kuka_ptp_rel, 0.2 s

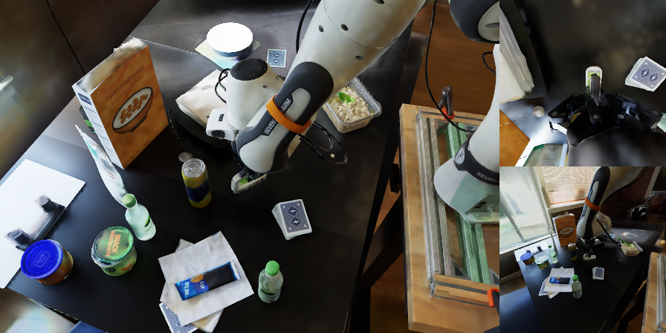R joints 24 33 -18 -131 32 161 -68, 510 16 47, 0 1 -100, -73 68 1, 20. Camera 416 534 856, 10 -55 -83, -99 -17 0

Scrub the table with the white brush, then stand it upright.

PTP_REL {A1 -2.88, A2 -0.05, A3 0.09, A4 -0.01, A5 -0.12, A6 -0.01, A7 -2.54}
GRIP(0.0)
